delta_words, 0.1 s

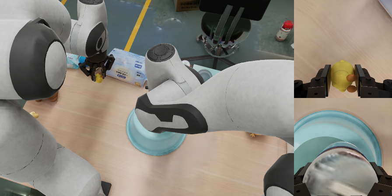R 64 805 410, 10 100 -1, -14 0 -99, 63. L -188 817 588, -9 99 -10, 89 12 43, 28. Camera 968, 0 86 51, 100 0 0

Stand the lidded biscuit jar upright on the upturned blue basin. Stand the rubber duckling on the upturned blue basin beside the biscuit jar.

R left 3 down 14 away 8 tipaway 0 close 40 L right 0 close 28
